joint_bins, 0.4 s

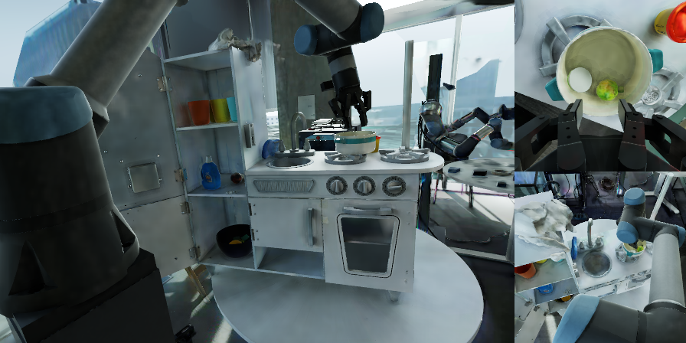R joints -197 -49 70 -111 -105 -65, 732 -149 572, -7 -24 -97, 75 -66 11, 42. Camera -83 -371 646, 77 59 -24, 58 -81 -10

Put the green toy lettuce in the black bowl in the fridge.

131 145 99 158 121 81 126
